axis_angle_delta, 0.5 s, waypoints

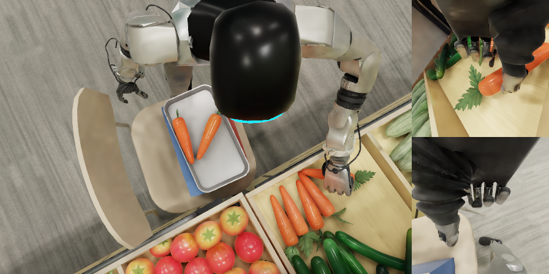R -47 -275 145, 30 55 -78, -1 82 57, 72, tips -17 -65 142, -16 -158 135, 5 -90 98, 16 -93 90, 31 -98 80. L 277 306 276, 4 57 -82, 96 -24 -12, 55, tips -21 73 139, -20 143 134, -3 95 93, 11 100 86, 25 101 78. Camera 230 -67 1159, -11 1 -99, 10 100 0

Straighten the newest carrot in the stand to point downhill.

right position: 0.0 0.0 0.0; thumb: 0.0 0.0 0.0
left position: 0.1 0.8 -2.0; rotation: -0.91 0.26 0.32 1.2; gripper: 5.8; thumb: 0.1 0.1 0.0; index: 0.0 0.0 0.0; middle: 0.0 0.0 0.0
